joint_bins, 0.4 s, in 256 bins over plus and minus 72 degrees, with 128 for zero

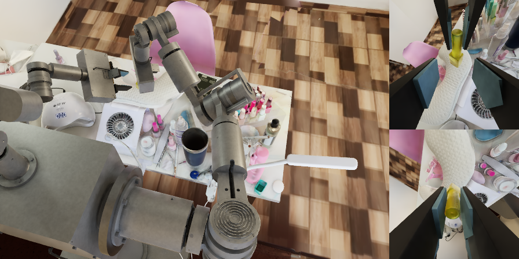R joints -15 104 47 -53 42 97 108, 475 -7 263, 24 23 -94, -83 -46 -33, 16. L joints -119 -103 152 -116 0 97 -1, 450 44 265, 55 -50 -67, -82 -46 -33, 44. Camera -119 -345 1049, 49 13 -86, 25 -97 0

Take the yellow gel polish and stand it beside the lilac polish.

128 128 128 128 128 128 128 0 129 127 127 140 129 116 130 137
